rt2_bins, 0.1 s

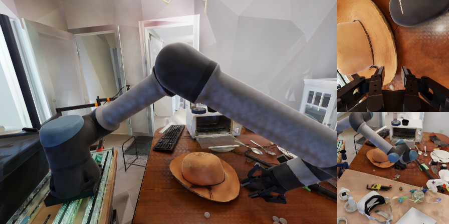R 605 -162 68, -55 48 -69, 28 -67 -69, 32. Camera 230 -480 492, 23 93 -27, 97 -26 -5

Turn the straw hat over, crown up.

0 128 128 128 128 128 128 161
